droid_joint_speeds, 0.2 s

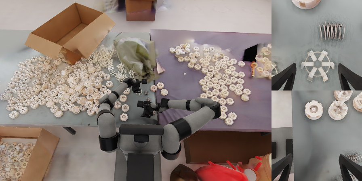R joints -75 53 -101 -119 45 19 -16, 292 -20 143, 4 57 -82, 100 -8 -1, 74. L joints -40 11 -44 -63 -13 28 -60, 554 8 45, 5 -42 -91, -99 -12 0, 66. Camera -188 19 1233, 52 1 -85, 3 -100 0

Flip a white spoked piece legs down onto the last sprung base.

[0.00, 0.00, 0.00, 0.00, 0.00, 0.00, 0.00, 0.18, 0.07, -0.10, 0.07, 0.20, -0.11, -0.14, 0.03, 0.26]
